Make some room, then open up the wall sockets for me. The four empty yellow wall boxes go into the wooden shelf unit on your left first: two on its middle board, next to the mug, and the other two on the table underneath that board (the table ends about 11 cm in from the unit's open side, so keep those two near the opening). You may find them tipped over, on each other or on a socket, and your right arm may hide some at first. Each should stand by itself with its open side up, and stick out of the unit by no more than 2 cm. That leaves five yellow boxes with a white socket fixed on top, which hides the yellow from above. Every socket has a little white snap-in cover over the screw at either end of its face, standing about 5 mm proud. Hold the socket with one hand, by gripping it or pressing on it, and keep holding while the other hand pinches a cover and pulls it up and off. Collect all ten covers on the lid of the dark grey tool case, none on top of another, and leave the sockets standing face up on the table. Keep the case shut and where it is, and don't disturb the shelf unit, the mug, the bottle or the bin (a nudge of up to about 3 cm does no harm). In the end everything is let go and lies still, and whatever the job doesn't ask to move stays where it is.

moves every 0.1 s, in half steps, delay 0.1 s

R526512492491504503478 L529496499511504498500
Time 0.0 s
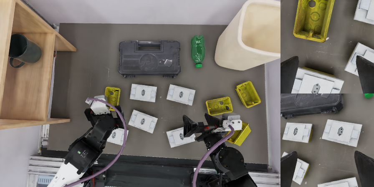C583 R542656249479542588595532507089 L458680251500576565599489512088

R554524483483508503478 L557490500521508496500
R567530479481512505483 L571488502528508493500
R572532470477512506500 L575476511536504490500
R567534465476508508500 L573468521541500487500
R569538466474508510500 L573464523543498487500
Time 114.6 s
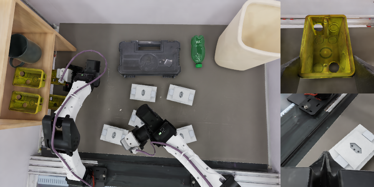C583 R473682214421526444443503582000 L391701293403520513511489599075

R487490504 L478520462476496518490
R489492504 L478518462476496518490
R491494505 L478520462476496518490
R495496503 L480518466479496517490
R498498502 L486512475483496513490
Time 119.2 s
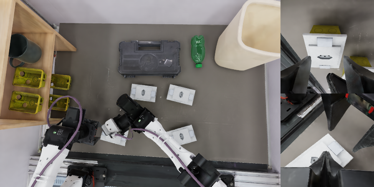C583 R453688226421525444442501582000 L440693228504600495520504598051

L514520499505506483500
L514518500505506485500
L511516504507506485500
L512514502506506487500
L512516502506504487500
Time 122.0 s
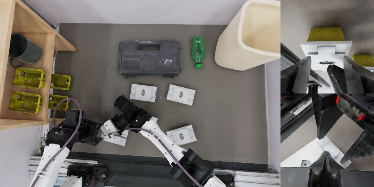C583 R449695225421523443441496581000 L442700226517599496523500597051

R525576484488508474500 L500522502
R525574486488508474500 L500518502
R527586486489510470500 L494520499495500505500
R533600488488512463500 L491522494494500509500
R533600488488512463500 L486526489492500511500
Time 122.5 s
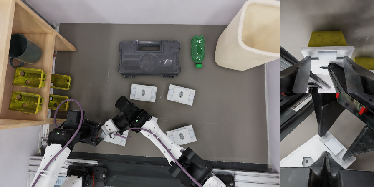C583 R450698225421525444442499581000 L442702226517599497523500597051

R531596485488512463500 L482530487490498512500
R531596485488512465500 L485524491492498513500
R531596487488512465500 L485522491492498511500
R531596485488510465500 L485522491492498511500
R531596485488510465500 L485522491492498511500
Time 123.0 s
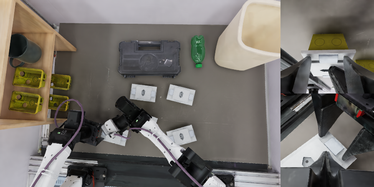C583 R450698225421525444442500581000 L442703225516599496523500597051

R531596485488510465500 L486522489492498511460
R531596487490510466500 L486522489490498510460
R531596487490510466500 L485522491492498511460
R531596487490510466500 L484522489492500513475
R531596487490510466500 L486522489492500513475
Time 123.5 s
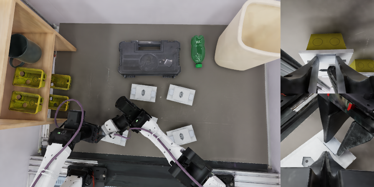C583 R450698225421525444442500581000 L442703226516599497523499597026

R531596487490510466500 L484522489492500513475
R531596487490510466500 L484522489492500513490
R531596487490510466500 L484522489492500513490
R531596487490510466500 L484522489492500513490
R531596487490510466500 L484522489492500513490
R531596487490510466500 L494506499495500503490
R531596487490510466500 L501494504498500498490
R531596487490510466500 L505490507499500496490
R531596487490510466500 L510482510501500492490
R531596487490510466500 L516474511502500490490
R531596487490510466500 L516470513504500491490
R531596487490510466500 L518466515504500489490
R531596487490510466500 L520460516506500487490
R531596487490510466500 L523456518507500485490
R531596487490510466500 L527450519507500483490
R531596487490510466500 L529446521507500481490
R531596487490510466500 L529446521509500481490
R531596487490510466500 L527452521509500481490
R531596487490510466500 L523460516509500485490
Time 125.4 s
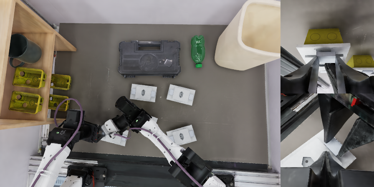C583 R450698225421524444442500581000 L443700227519598498522498597026

R531596487490510466500 L516468513506500489490
R531596487490510466500 L514470513506500491490
R531596487490510466500 L512470512506500491490
R531596487490510466500 L512472512506500491490
R531596487490510466500 L513478508503500492490
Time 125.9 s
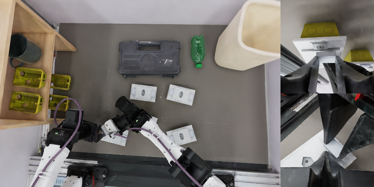C583 R450698225421524444442500581000 L444698228522598499522496597026

R531596487490510466500 L508490501
R531596487490510466500
R531596487490510466500
R531596487490510466500 L498504498
R531596487490510466500 L498504498
R531596487490510466500 L498504498
R531596487490510466500
R531596487490510466500
R531596487490510466500
R531596487490510466500
R531596487490510466500
R531596487490510466500
R531596487490510466500
R531596487490510466500
R531596487490510466500
R531596487490510466500
R531596487490510466500
R531596487490510466500
R526558490492508474500 L495480517509510508490
R519522493495506483500 L489460537518522513490
R515492495498504489500 L495456562525528519490
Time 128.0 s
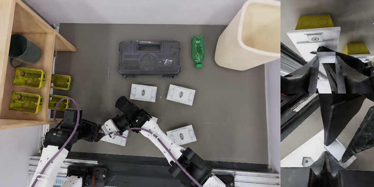C583 R450698225421524444442500581000 L446695229524597501523493597026

R511466496499502496500 L498462579532532524490
R509454497500502498500 L498482569528528523490
R506448499 L500492577530530526490
R506442501 L504490594534530528490
R504442503506502503500 L503488588534526524490
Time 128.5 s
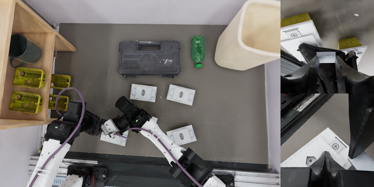C583 R451698224422525443442504581000 L448690238518598507540487591026

R503430505508504503540 L507488599538526525490
R503420505508508503540 L504488602540528525490
R503424507508508503540 L502486592537522521490
R505428505508516499512 L508484603541526523490
R509438504509524494509 L509482607542528524490
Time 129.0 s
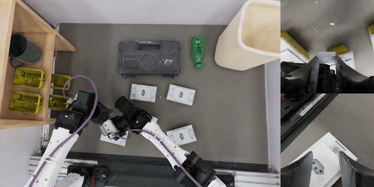C583 R451692224421526444443504582044 L452690251510598516556481581026

R510454502507522493500 L507478597539524521490
R513460498508526491500 L509480607543526522490
R514464500508530491500 L509478609544528524490
R514474499507526493500 L507476599541522521490
R516470501509528494500 L511474608543526522490
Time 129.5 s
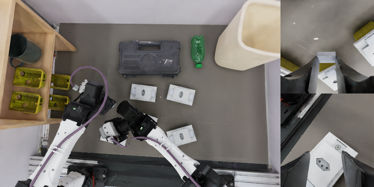C583 R454688223418532454453507588050 L455691263505596528570477567026

R515470505511532494500 L510472614544528524490
R516476503509526495500 L508470603541522521490
R516476503509530494500 L513470612545524522490
R515476505511532494500 L513468612544526524490
R516482503511528496500 L508466603541522520490
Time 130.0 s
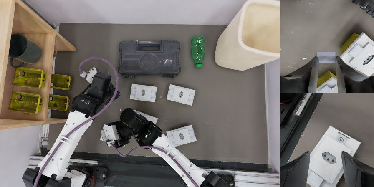C583 R457688222415539465466509594050 L459691275502592539582476552026

R518480503511530496500 L513462612545524522490
R517480507511532496500 L514462614547526523490
R517482507511528496500 L512460604543522520490
R517482507511530496500 L517458611547524521490
R517482507511532494500 L516456617549526523490
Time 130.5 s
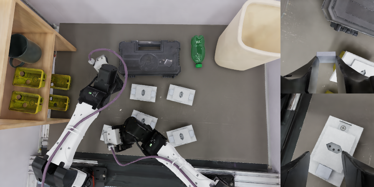C583 R460689220414546478480509597050 L462691288502586551591478535026

R517484507511528496500 L512452606546520518490
R517486507511532496500 L514450614547522519490
R519488509511534496500 L516450617547526521490
R519490509511530498500 L514446604544520518490
R516490511511532496500 L517450611547522519490
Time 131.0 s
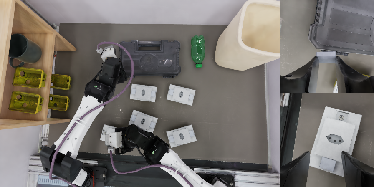C583 R463691219416554490494508599050 L466691301504578562597482516026

R514488513513534496500 L515452610547524521490
R512488512511530498500 L514448602546520516490
R510490512510528500500 L515456600546520516490
R509488516510528500500 L511462587544518514490
R509490516510528500500 L513462588545518512490
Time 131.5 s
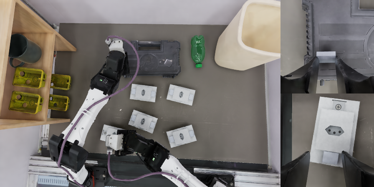C583 R465694219420560502507506600050 L469693312507571570600491499026

R508486512510524502500 L514462584541516509490
R506488511511522504500 L512462571537512507490
R506488513511518506500 L510460561536508504490
R503488515511516506500 L507464550532506502490
R500486514511514508500 L504470543530504501490
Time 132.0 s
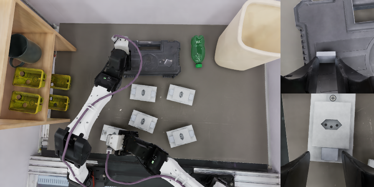C583 R467697219423564510517504598050 L471695319511564576599497488026

R500488514509514508500 L504480537526504503490
R500494510509514508500 L501490531522502502490
R500496510507512505500 L499492528520502502490
R501494508507510505500 L497488526520500502490
R500490510507508505500 L498484524518500501490
